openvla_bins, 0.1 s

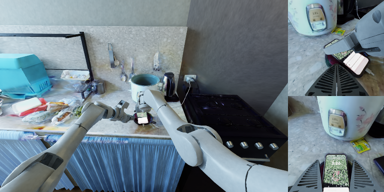R -18 113 915, -8 28 96, 99 -5 10, 100. L -77 165 874, 46 28 84, 78 34 -53, 0. Base. Camera 626, 1 -85 -53

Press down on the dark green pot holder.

128 128 128 128 128 128 213 127 131 129 128 128 128 0 128 128 128
